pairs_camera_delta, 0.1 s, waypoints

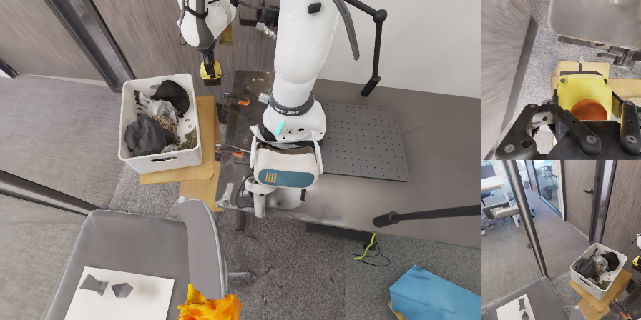R -112 -366 914, 11 39 91, 6 92 -40, 69. Camera 935, 0 -40 -92

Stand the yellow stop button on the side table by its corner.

position x=-25 y=+8 z=+52 rotation rx=-0.1 ry=-1.1 rz=-4.9 grip=-39
